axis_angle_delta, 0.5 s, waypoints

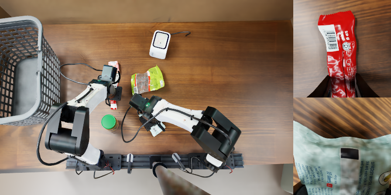R 183 5 16, -1 -2 -100, 56 -83 1, 67. L 322 201 14, 23 1 -97, -14 -99 -4, 26. Camera 26 33 893, 30 0 -95, -1 -100 0

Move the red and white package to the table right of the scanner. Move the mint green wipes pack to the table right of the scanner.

right position: 0.1 0.1 5.8; rotation: 0.82 -0.58 0.00 10.4; gripper: 6.2
left position: -1.2 -0.8 5.2; rotation: -0.46 -0.89 -0.08 9.4; gripper: 2.1
